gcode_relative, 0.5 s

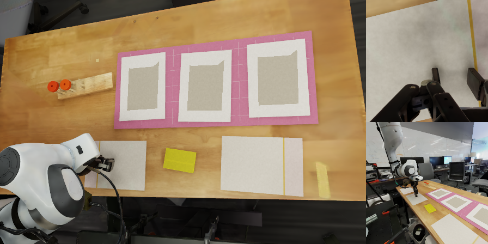R 415 245 16, 3 5 -100, 22 97 6, 36. Camera 425 -196 706, 15 26 -95, 2 -96 -26

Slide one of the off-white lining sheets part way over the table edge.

G91 G1 X-9.6 Y-22.6 Z0.2 A0.0 B0.0 C0.0 S35.9
